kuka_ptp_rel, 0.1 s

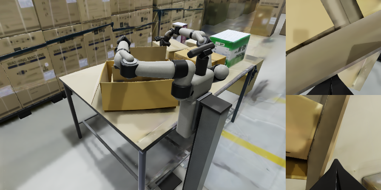R joints 40 155 50 -65 69 2 -67, 624 -356 336, 40 20 -90, 90 -25 35, 0. L joints -87 55 -61 -101 43 65 -66, 440 149 341, 1 -36 -93, -86 -47 17, 0. Camera -473 777 910, 63 -53 -56, -65 -76 0

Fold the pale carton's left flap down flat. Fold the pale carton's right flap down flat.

R: PTP_REL {A1 -0.93, A2 -0.72, A3 0.45, A4 -2.31, A5 0.13, A6 0.79, A7 -0.79}
L: PTP_REL {A1 0.83, A2 -2.67, A3 1.22, A4 2.19, A5 -0.22, A6 0.20, A7 1.17}
